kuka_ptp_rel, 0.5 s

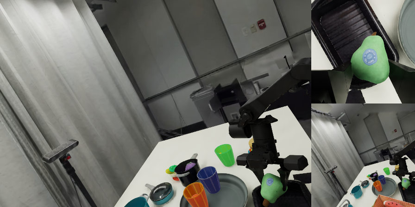R joints -29 130 101 -63 -21 -95, 399 -154 61, 13 33 -94, 91 -41 -1, 51. Camera 327 415 530, 48 -87 -15, -82 -37 -44

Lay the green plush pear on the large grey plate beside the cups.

PTP_REL {A1 0.87, A2 -0.44, A3 4.68, A4 -1.94, A5 -0.15, A6 8.72}
GRIP(37.7)
